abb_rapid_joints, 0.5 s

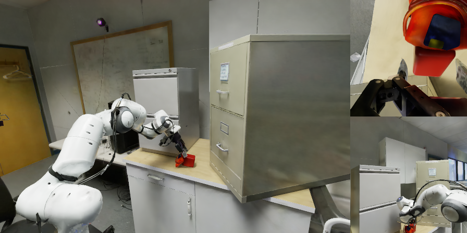R joints 22 44 -19 -78 -23 125 87, 771 -9 83, 19 -49 -85, 92 40 -3, 75. Camera -175 -544 633, 81 53 -24, 53 -84 -5
MoveAbsJ [21.7,43.6,-19.1,-78.1,-23.0,125.1,87.0], vmax, fine, tool0;
g_MoveTo 75.4;

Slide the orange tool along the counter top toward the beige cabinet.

MoveAbsJ [20.1,47.1,-19.0,-76.3,-22.8,128.1,88.0], vmax, fine, tool0;
g_MoveTo 70.9;
